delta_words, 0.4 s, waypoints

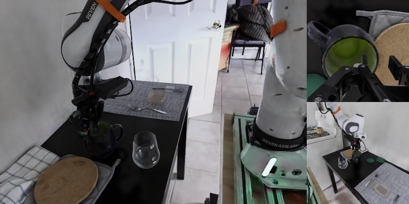R -216 422 487, -6 98 -20, -30 -21 -93, 40. Camera 542, -3 54 84, 100 5 0

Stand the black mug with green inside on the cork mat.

R left 2 down 19 near 4 tipaway 0 open 1
